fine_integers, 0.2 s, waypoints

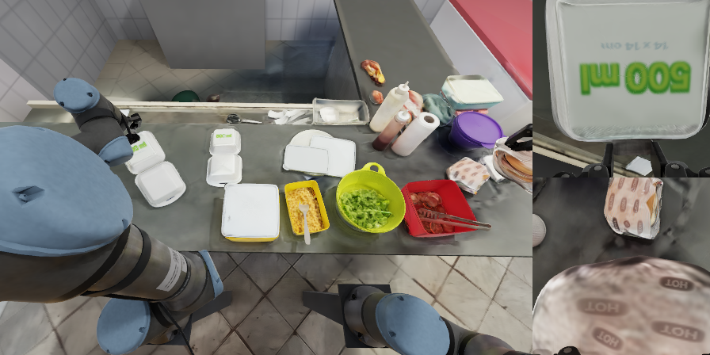R 361 -657 277, 0 0 -100, -72 -69 0, 73. L 553 502 165, 39 27 -88, -57 82 0, 35. Camera 67 1 762, 46 1 -89, 1 -100 0
36111,-65681,27680,-28853,12339,-60,7251,55297,50150,16532,-7913,25456,1955,3490

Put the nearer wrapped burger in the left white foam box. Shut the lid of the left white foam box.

36958,-52670,27680,-28903,12229,-35,7260,55321,48151,24532,-6106,23939,2132,3447
